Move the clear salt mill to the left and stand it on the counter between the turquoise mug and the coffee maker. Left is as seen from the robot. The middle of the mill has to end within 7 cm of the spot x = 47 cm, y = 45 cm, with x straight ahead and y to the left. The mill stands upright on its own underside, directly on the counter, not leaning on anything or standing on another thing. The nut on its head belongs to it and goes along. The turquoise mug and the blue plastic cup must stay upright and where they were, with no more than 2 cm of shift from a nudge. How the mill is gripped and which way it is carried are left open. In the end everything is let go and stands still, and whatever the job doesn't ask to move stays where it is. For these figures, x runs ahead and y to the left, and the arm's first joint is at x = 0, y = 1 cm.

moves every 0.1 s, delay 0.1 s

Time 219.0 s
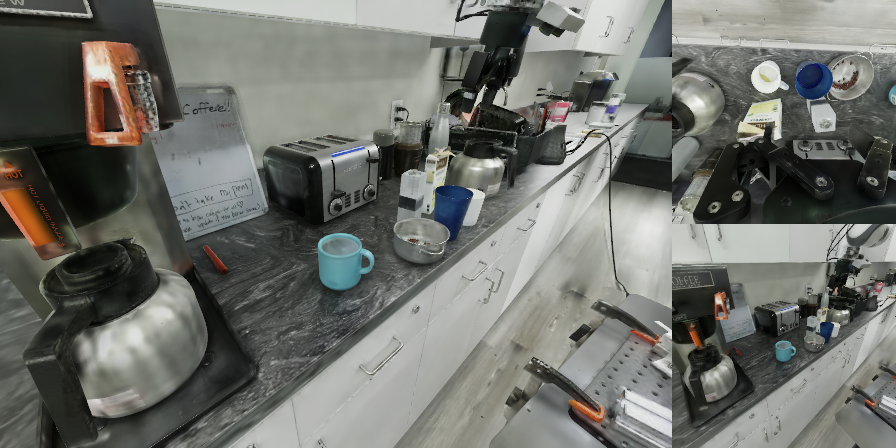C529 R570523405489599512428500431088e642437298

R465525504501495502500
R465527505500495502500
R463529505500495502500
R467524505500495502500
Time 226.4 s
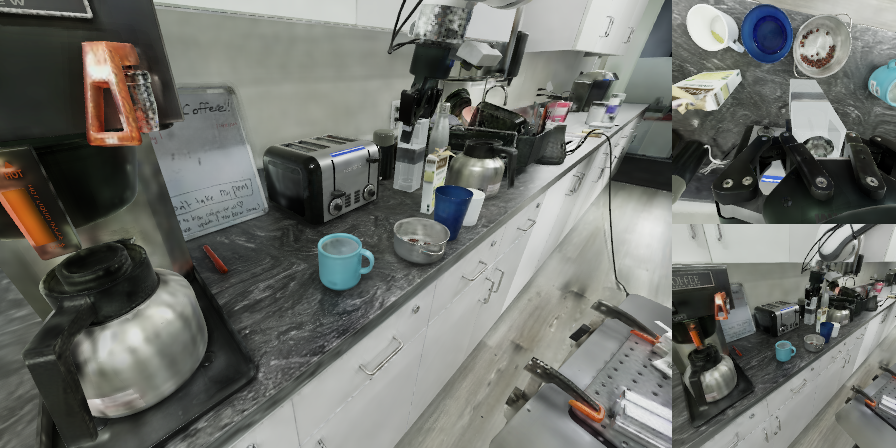C529 R539532401487599510436500423047e628439310

hold
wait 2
R491498489501497500490
R481498478501494500490
R472497468500492500490
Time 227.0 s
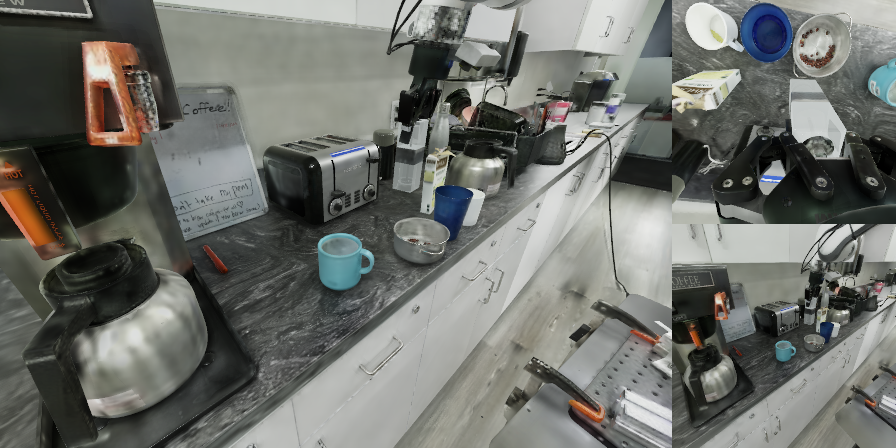C529 R537532400487599511438500422047e628439310

R467496462500491501490
R467496461500491501490
R476496470500493500490
R477497471500494500490
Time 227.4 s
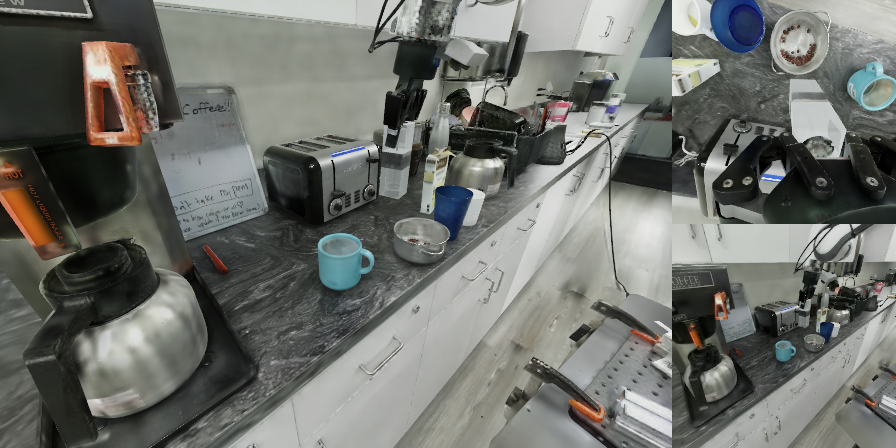C529 R527532389486599510445500416047e627439309

R476497470500493500490
R473497466500492500490
R477497472500494500490
R476498471500493500490
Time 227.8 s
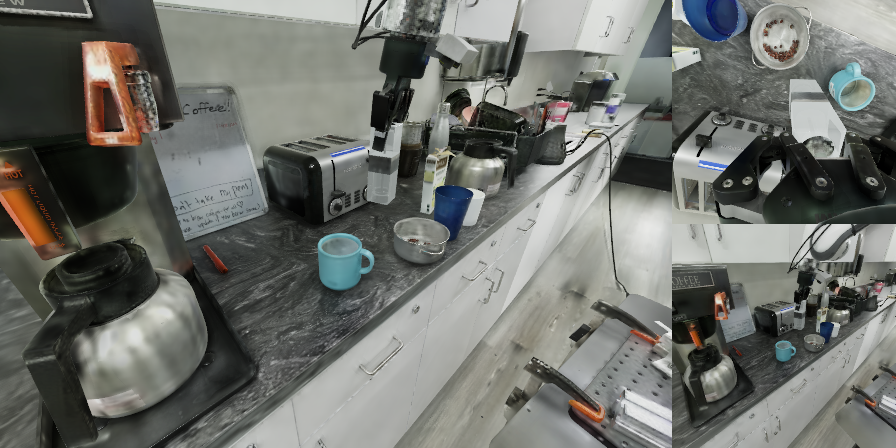C529 R519531380484598509451500413047e626439308

R474498471499493499490
R471499468499492499490
R475500474499493499490
R474500473500493499490
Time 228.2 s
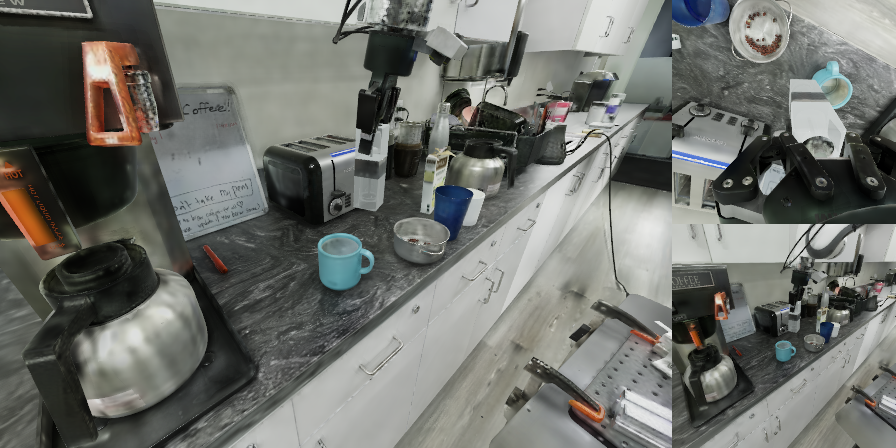C529 R512530371484598507458500409047e624439307

R473500472500493499490
R469499468500492499490
R474500474499493499490
R473500473499493499490
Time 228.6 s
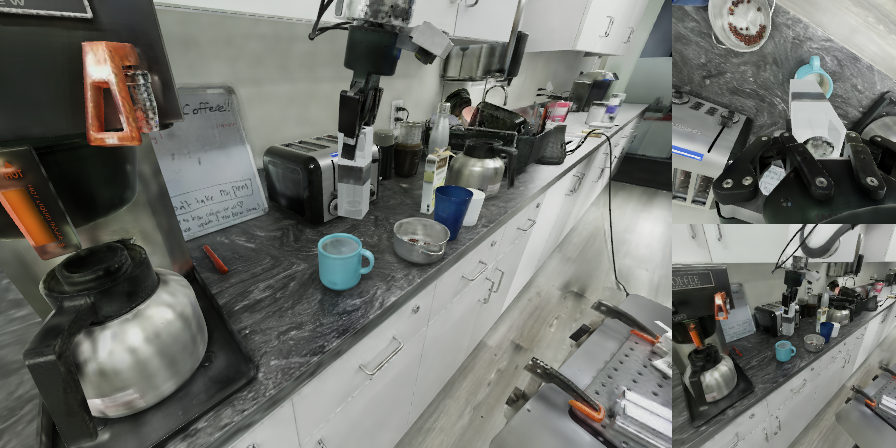C529 R504529362483598507465500406047e621440307

R472500473499493499490
R469499469500492500490
R474499474500493500490
R473501472499493499490
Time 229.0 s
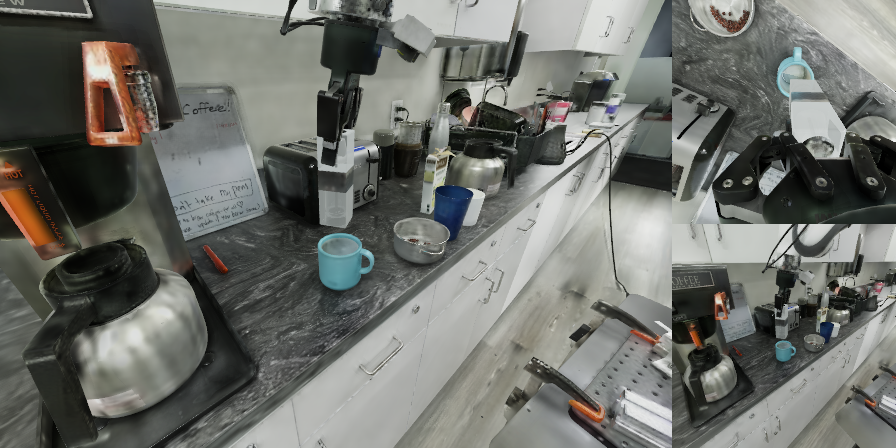C529 R496529353483598506472501404047e617441308

R472503472499492499490
R468504469499492499490
R473504475499493499490
R477516478499494499490
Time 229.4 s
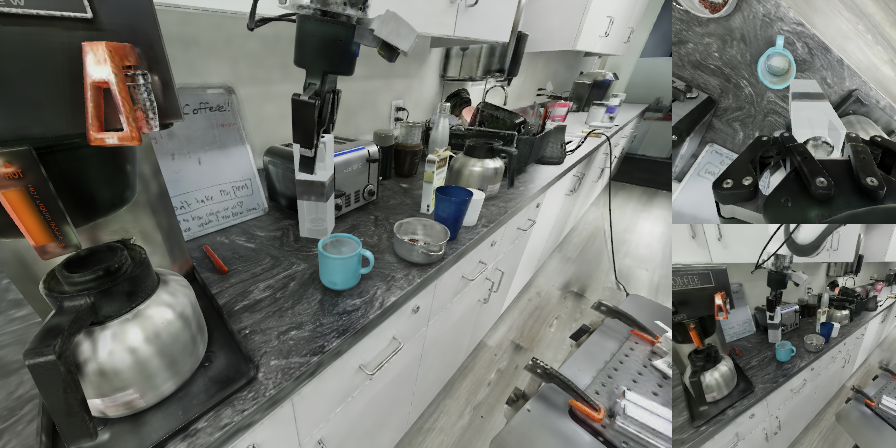C529 R488529344483598504479500402047e613443308

R480527483499495499490
R481538484500495500490
R483531488500496501490
R487535493500497502490
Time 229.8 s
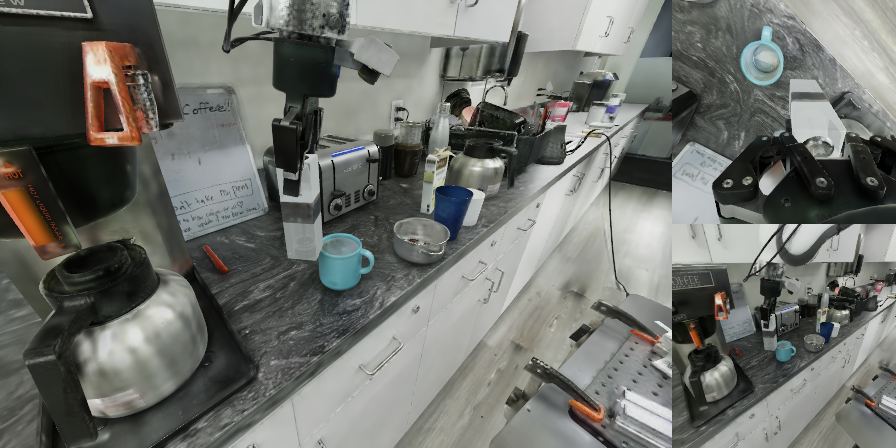C529 R484537339485599503484501401047e608445310

R492538497
R496542499
R498538499
R500535499
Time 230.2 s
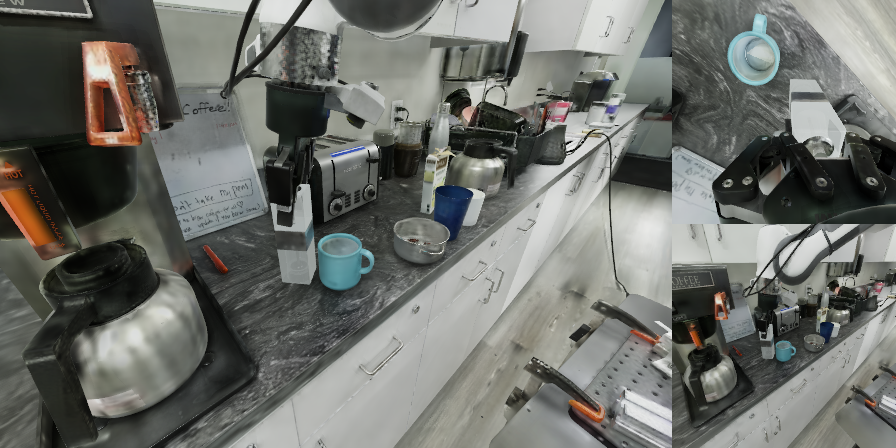C529 R482548339485599503486500401047e604447312

R500530499
R500526499
R501522499
R501519499
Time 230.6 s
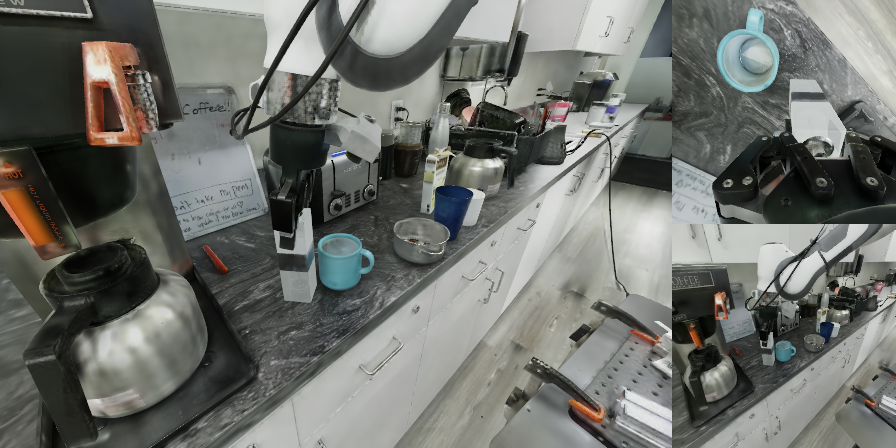C529 R482556339485599502486500401047e601449314

R501516499
R501513499
R501512499
R501512499
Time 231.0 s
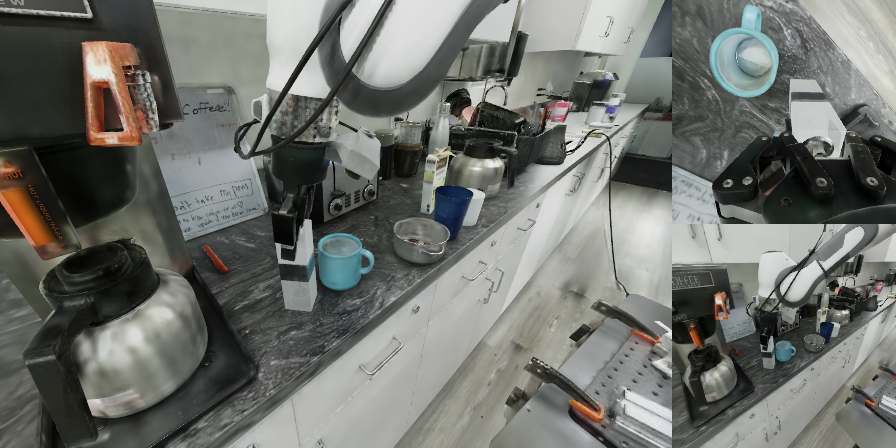C529 R482560339484599502486500401047e599450314

R501512499
R502510500
R502507500
R502504500
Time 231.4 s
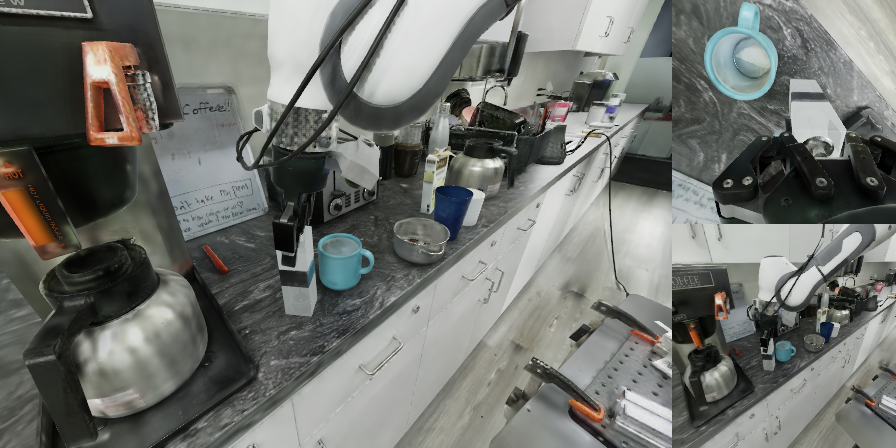C529 R482563339484599502486500401047e599451315

R502502500
R501502499
R502502499
R503501500
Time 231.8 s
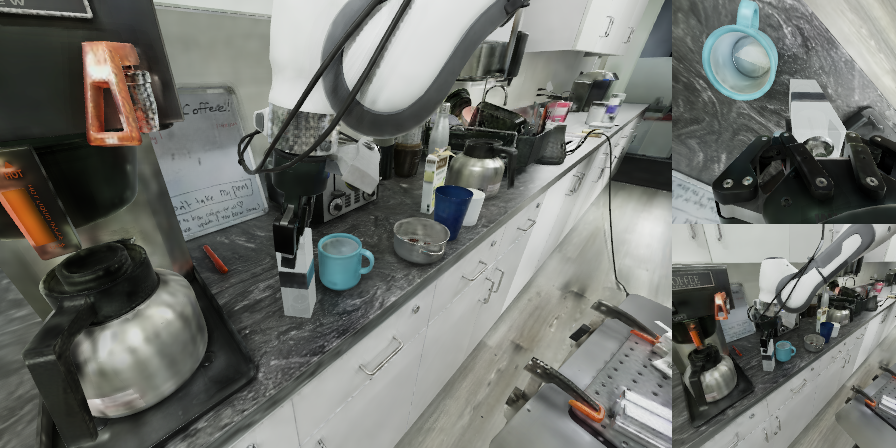C529 R481564338483599502486500401047e598451315

R503499500
R503499500
R503499500
R503499500
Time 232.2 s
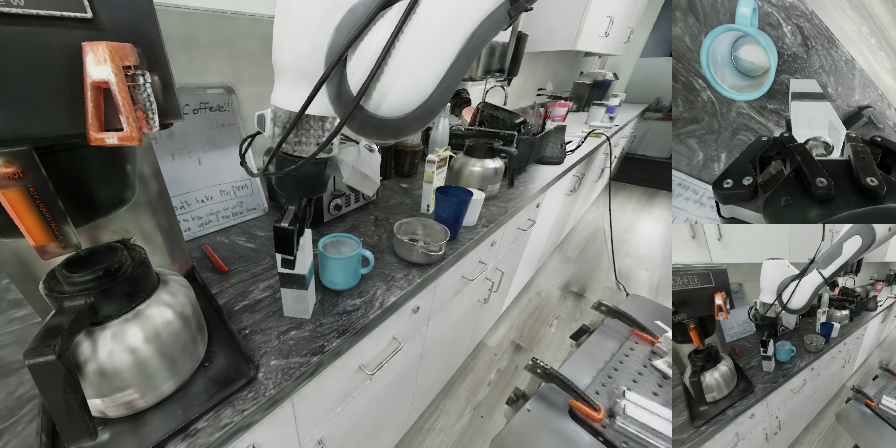C529 R481564338482598503486500401047e599451315

R503499500
R503499500
hold
hold
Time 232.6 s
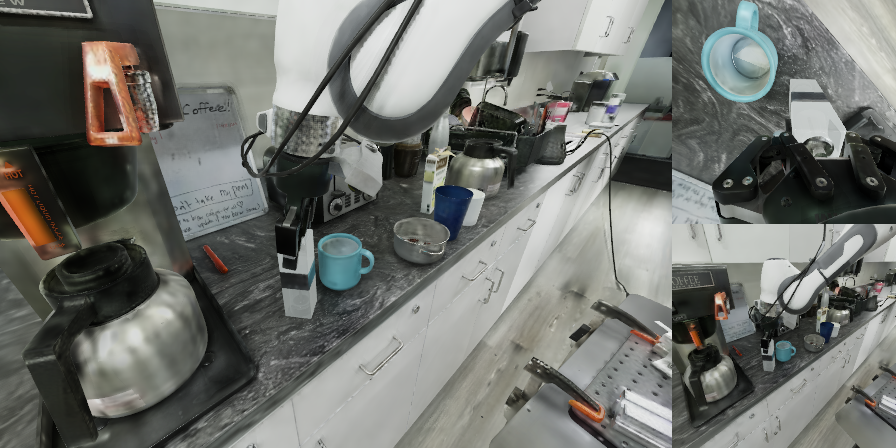C529 R482564338482598503486500401047e599451315

hold
hold
hold
R499499500500500500540
R499499500500500500540
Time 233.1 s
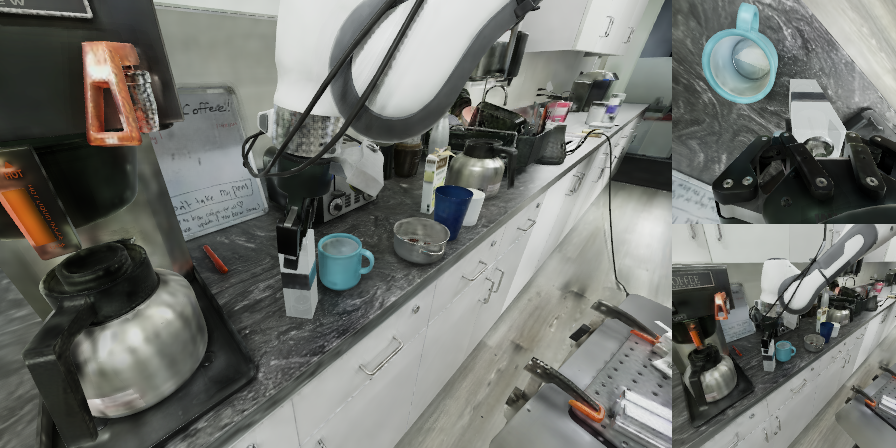C529 R482564338483598503486500401047e599450314

R499499500500500500540
R499500500500500499534
R500502500499500499525
R500503500499500499516
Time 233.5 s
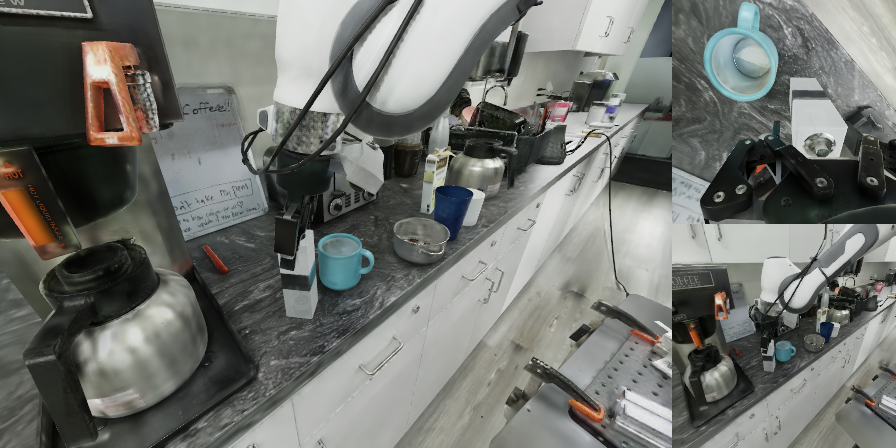C529 R482563339482598503486501401082e600450314

R500503500499500499506
R500503500
R500503500
R499502500
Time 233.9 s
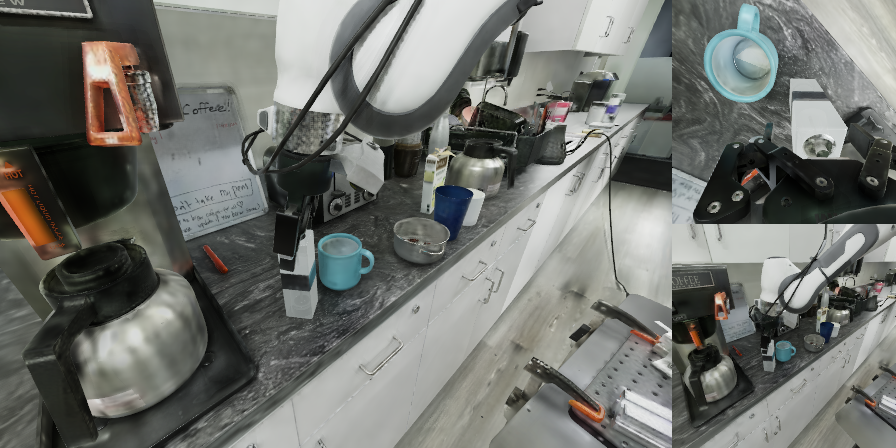C529 R482563338483598503486501401088e600450314

R498502500
R498502500
R497502500
R497501500
R501478499
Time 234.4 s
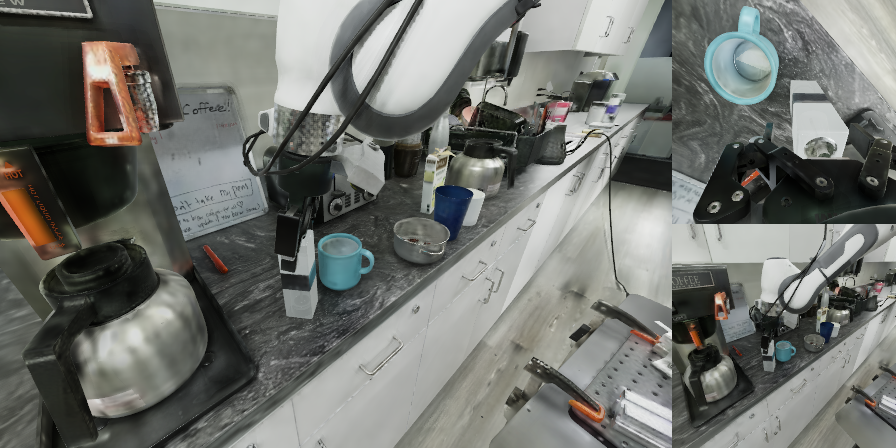C529 R483564339483599503485500401088e600450314

R505455498
R510435497
R515421496
R516438495
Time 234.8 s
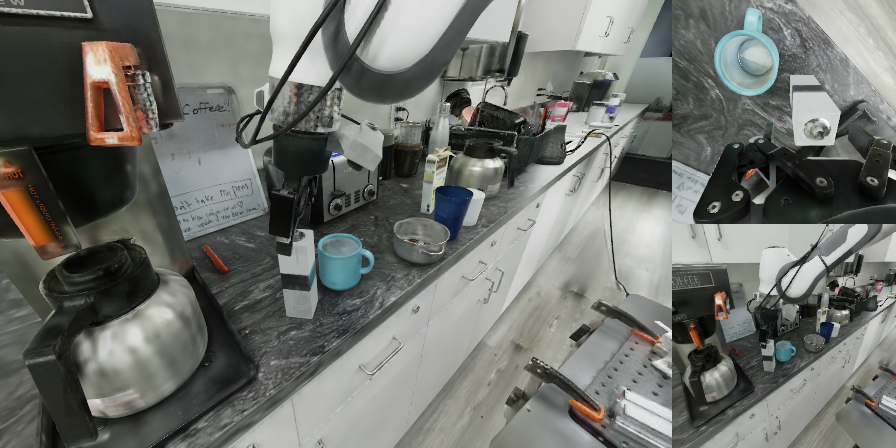C529 R482551339483599502484500401088e603448313

R514462495
R510485496
R508498497
R507502497
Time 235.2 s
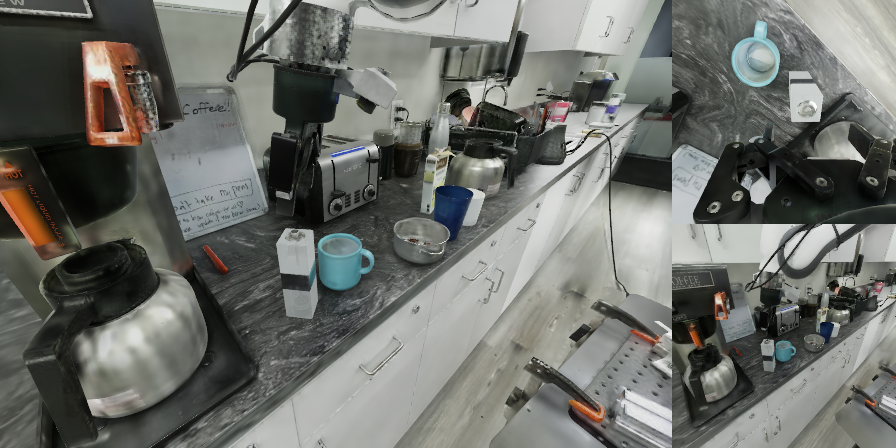C529 R484541339483598503484500401088e608445310

R506502497
R505500498
R504499498
R503497499
